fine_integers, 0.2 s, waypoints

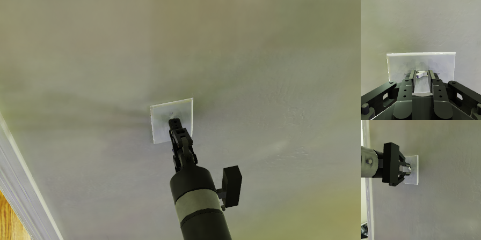R 674 -58 336, 99 14 -8, -8 -1 -100, 22. Camera 153 -16 1093, 59 -6 -81, -9 -100 0
67368,-5799,33641,-13327,11630,-10706,2234

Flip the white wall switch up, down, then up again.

67307,-5871,32943,-13367,11662,-10683,2246
